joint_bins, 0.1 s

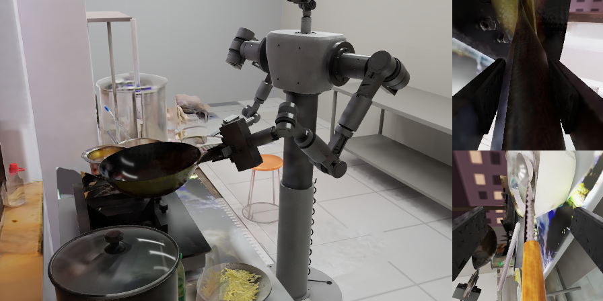R joints 30 -68 -78 -73 10 -61 107, 31 -550 160, 98 -1 -22, -22 -4 -97, 72. L joints -118 -100 103 -102 -50 91 -52, 563 74 391, 18 -87 -46, 16 -43 89, 34. Torso joints 414. Base. Head -15 48. Camera 1555 1256 969, -62 -70 -34, -75 66 0

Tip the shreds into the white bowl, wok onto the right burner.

128 128 128 128 128 128 128 197 130 126 145 132 133 111 121 0 128 128 128 128 128 128
